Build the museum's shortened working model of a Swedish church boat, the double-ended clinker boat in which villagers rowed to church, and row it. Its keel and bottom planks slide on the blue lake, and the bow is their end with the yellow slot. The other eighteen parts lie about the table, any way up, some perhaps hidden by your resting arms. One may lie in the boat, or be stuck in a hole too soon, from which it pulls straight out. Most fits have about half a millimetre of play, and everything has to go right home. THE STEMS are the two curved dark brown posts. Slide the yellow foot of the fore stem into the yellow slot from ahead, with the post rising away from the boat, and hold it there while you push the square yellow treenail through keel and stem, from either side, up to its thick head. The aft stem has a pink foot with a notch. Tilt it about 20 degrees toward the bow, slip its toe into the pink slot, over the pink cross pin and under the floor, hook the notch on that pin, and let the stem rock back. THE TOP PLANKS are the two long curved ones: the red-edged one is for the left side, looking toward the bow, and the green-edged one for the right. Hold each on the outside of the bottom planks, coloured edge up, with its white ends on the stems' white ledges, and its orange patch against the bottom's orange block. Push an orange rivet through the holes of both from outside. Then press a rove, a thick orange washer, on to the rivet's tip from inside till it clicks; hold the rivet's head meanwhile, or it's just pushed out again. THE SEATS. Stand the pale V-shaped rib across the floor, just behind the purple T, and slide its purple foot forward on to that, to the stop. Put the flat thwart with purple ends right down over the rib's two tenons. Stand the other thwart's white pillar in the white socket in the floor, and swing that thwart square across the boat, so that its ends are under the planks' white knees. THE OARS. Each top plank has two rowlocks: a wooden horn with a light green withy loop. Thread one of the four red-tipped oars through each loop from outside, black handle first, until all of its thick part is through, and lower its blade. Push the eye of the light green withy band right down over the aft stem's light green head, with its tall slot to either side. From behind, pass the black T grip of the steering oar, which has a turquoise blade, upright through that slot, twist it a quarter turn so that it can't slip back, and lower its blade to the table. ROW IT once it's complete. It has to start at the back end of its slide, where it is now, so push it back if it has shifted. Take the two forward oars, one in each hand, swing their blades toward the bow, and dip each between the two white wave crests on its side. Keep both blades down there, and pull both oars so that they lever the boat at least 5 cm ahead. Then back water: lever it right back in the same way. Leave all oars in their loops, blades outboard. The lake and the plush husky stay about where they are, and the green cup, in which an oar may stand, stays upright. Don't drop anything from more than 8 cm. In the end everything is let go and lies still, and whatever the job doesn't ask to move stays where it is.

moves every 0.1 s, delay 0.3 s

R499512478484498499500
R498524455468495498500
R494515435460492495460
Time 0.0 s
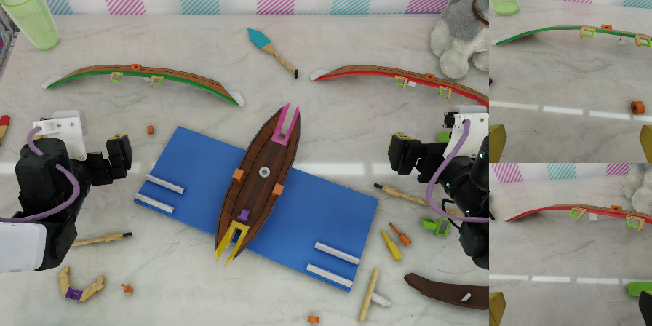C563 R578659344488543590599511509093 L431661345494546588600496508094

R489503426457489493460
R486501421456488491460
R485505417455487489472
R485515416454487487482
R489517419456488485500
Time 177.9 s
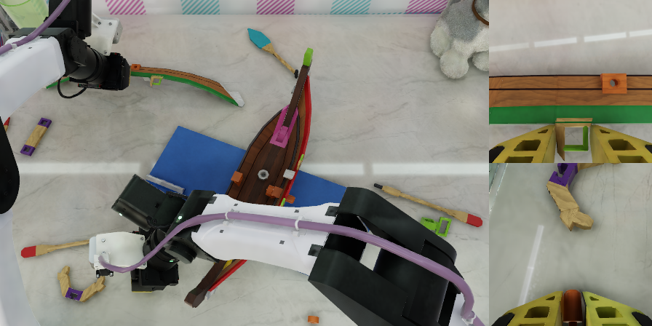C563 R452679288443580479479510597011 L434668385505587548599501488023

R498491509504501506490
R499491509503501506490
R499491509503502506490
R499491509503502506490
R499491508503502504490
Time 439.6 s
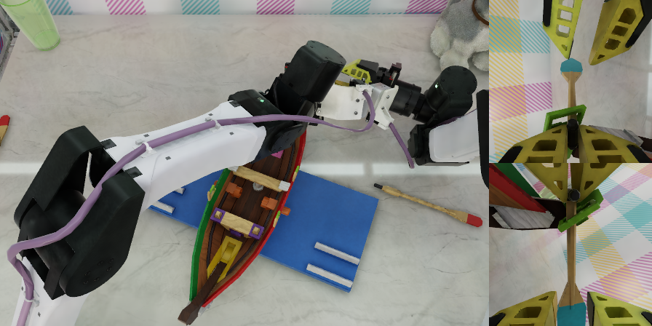C563 R542655375409496540525417549020 L530647365530554579497583444007

L485517484476504518495
L487513486473501516495
L487515488473499514495
L491516491479499510495
L496509497486498505495
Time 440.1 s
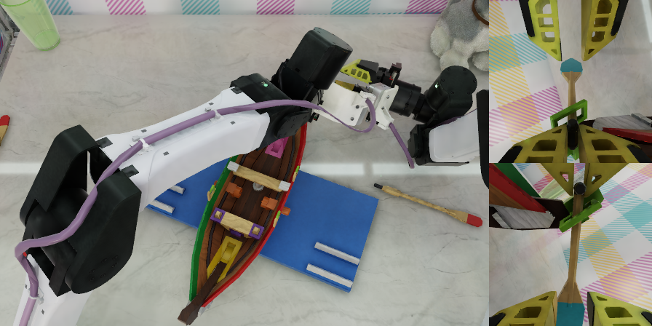C563 R542655375409496540525417549020 L531644365528561574470579446007

L496508496490498502495
L495508496493498501495
L496508496495499500495
L496507496495499500495
L496507496495499500495
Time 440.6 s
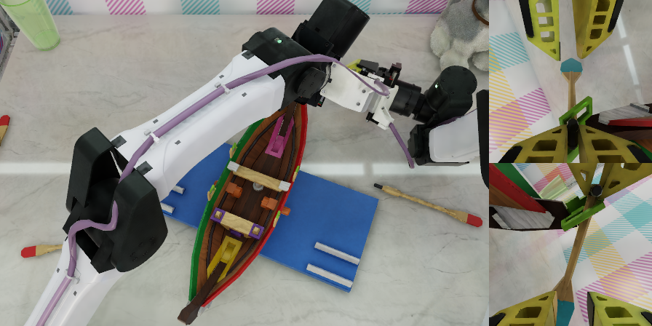C563 R542655375409496540525417549020 L531643366522573564464567435007

L496507496496499500495
L496508496496499500495
L496508496497499501495
L496507497497499501495
L496507497
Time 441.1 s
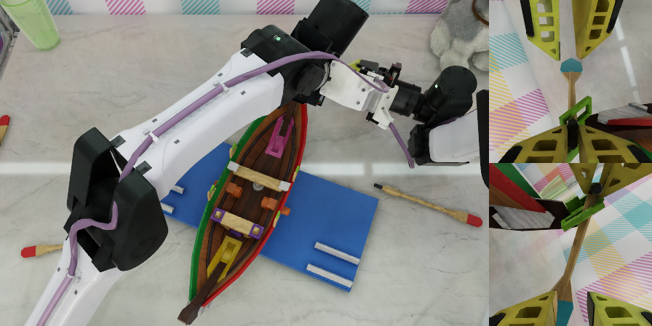C563 R542655375409496540525417549020 L531643366523574563465567434007

L497506498
L498505498
L499502499
hold
hold
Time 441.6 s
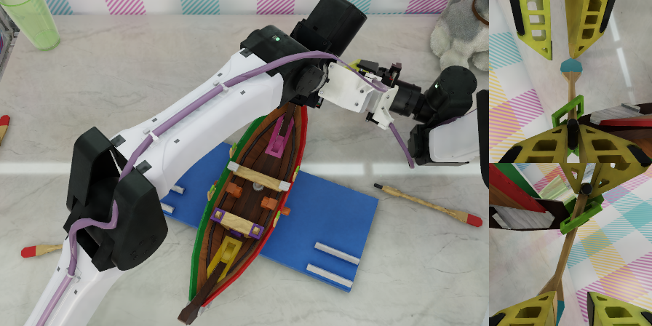C563 R542655375409496540525417549020 L530644365522576561466565432007

hold
L500499500500500500514
L500499500500500500509
L500500500500500500506
hold
hold
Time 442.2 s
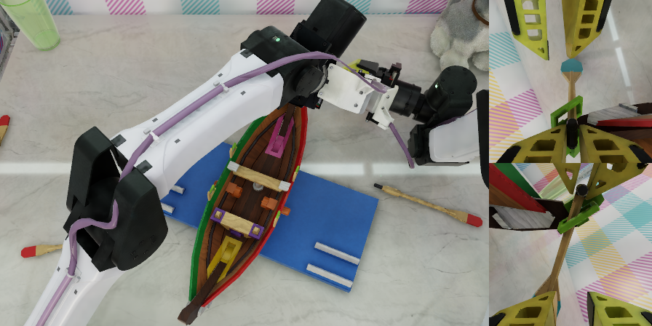C563 R542655375409497540525417549020 L530645365522576561465564432013

hold
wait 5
R509503496491505499500 L496493491500500501500
R519506491483511497500 L493486482499499502500
R533508472473518494510 L484478473497496502516
R546503460469524490510 L476461470496493501516
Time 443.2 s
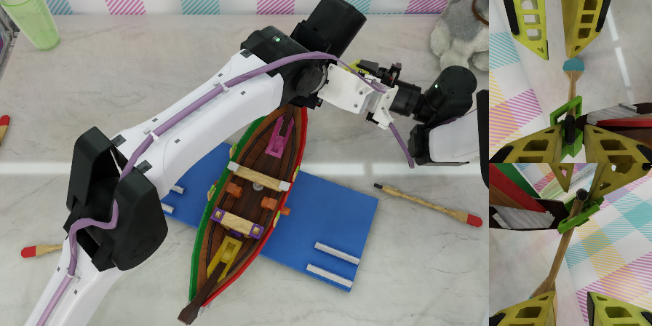C563 R542655375409497540525417550020 L530645365522576561465564432015

R552504445465525486505 L462457463496491501508
R552514435461524483500 L449462459495489501500
R549525425457520482500 L436479454492489503500
R546533416454516481500 L431489456492489503500
R542536414453512481500 L429497458491489503500
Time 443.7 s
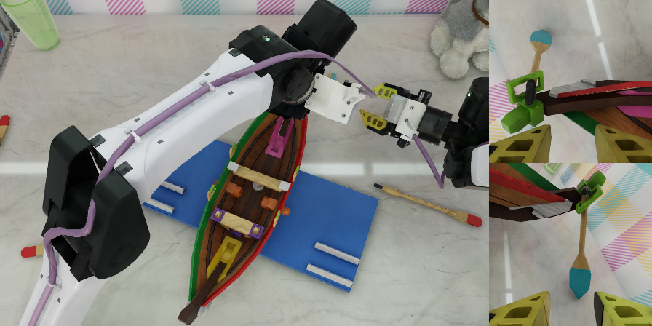C563 R555657360420521556533437571029 L521645356515583554467555423030

R539535412452509482500 L428501459491489502500
R533534420454505484500 L431501460491490500500
R530527431457502485500 L434504458490491499500
R521520453466499488500 L436506458490491498500
R513518467472498491500 L437509458489492498500
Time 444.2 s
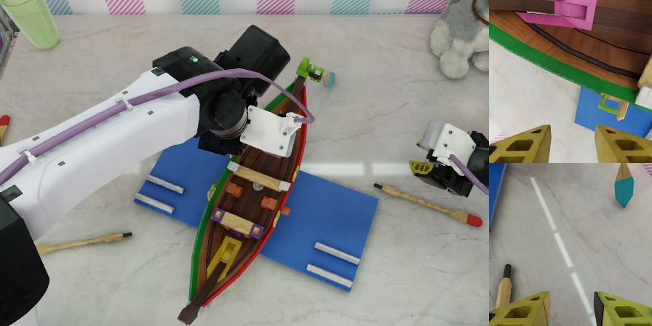C563 R573663334441563550541469586029 L492647339501591542474540412030

R504520479478497495500 L437512458489493498500
R498518487484497497500 L438513458489494497500
R497510492490498499500 L439515459489495497500
R496504494494498499500 L440517460489496496500
R497501495496498500500 L442520462489496496500
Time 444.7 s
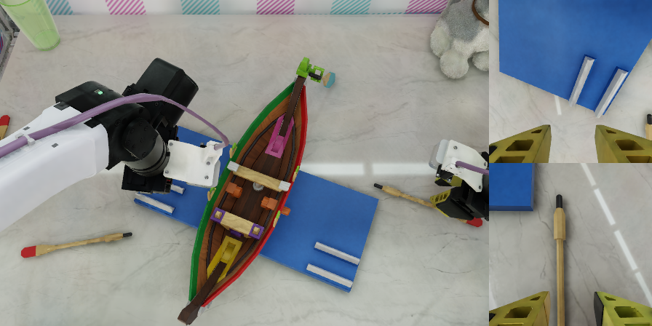C563 R581671322451583525540496591029 L463654324494596527490526404030

R497500495497498500500 L444523463489496495500
R496500496497499500500 L455523469491496495500
R496501496497499500500 L463522475492496495500
R497501496497499500500 L479518484494497495500
R498501497 L487516489495497496500
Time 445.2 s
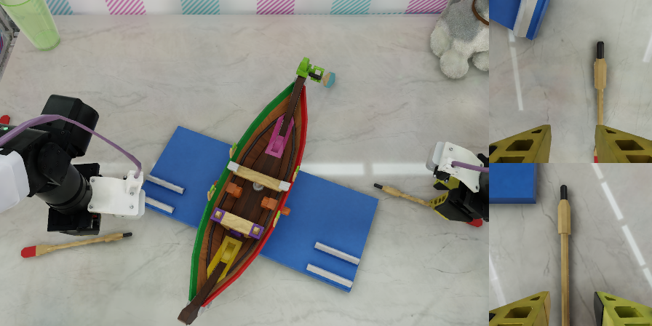C563 R581672321452585521539500592029 L435664309493599509508509401030

R499500498 L497511493496500497500
L501507494497502497500
L504502496499503497500
L503501496499503498500
L503501495498503498500
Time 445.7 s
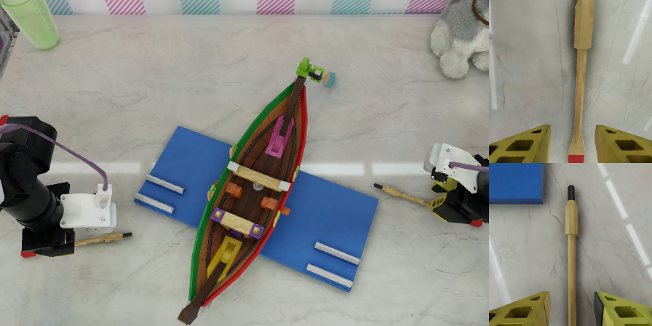C563 R580673320451585518538502592029 L425671304496600501518501402030

L503501495498503498500
L503501495498503498500
L502501495
L501500496
L500500497
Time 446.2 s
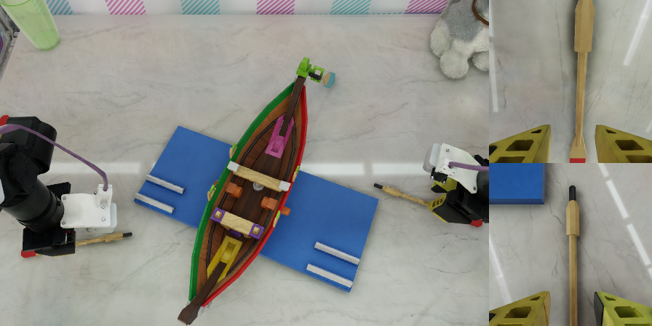C563 R580673320451585518538502592029 L426671304497600501516501401030

L500499497
L500499497
L500499497
L500499498
hold
